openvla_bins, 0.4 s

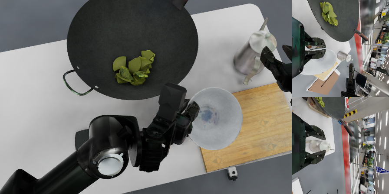R 371 -140 867, -6 -65 76, 100 -6 2, 47. L 124 20 837, 45 -36 82, 88 35 -33, 7. Camera 998, 0 -34 -94

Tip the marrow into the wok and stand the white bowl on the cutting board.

128 128 128 128 128 128 129 156 153 155 103 142 105 0
